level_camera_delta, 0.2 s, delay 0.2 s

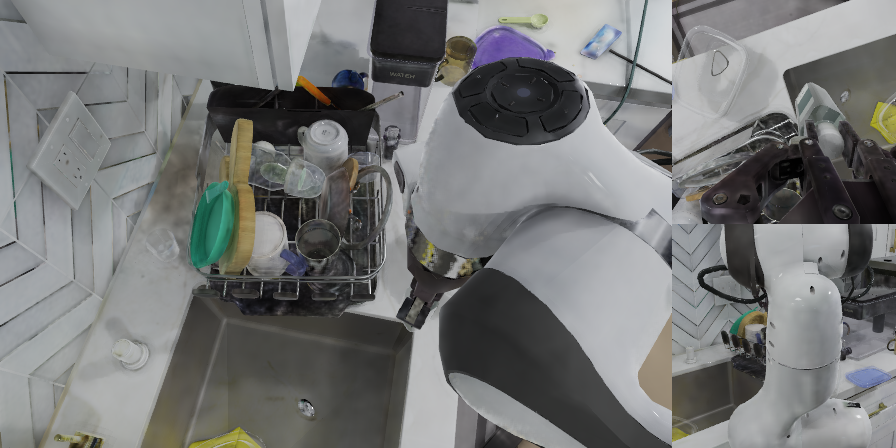R 110 537 177, 3 100 1, -51 2 -86, 24. Camera 814, 0 89 45, 100 -1 0

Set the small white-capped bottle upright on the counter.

R539604413499501503477
